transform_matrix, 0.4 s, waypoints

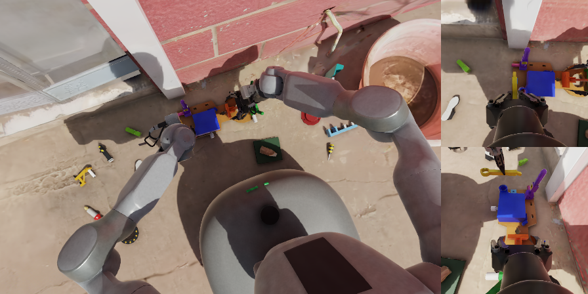R 506 0 33, 1 50 -87, 100 -1 1, 74. L 463 201 96, 19 2 -98, 5 -100 -1, 13. Camera 312 99 1142, 5 -2 -100, -32 -95 0
right matrix: 0.008 1.000 0.012 0.506 0.867 -0.013 0.498 0.000 0.498 0.007 -0.867 0.033; gripper: 0.074
left matrix: 0.981 0.050 0.186 0.463 0.047 -0.999 0.021 0.201 0.187 -0.011 -0.982 0.096; gripper: 0.013

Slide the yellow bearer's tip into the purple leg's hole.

right matrix: 0.012 1.000 0.013 0.506 0.867 -0.017 0.499 0.000 0.499 0.006 -0.867 0.032
left matrix: 0.983 -0.009 0.183 0.473 -0.011 -1.000 0.007 0.175 0.183 -0.008 -0.983 0.085; gripper: 0.000
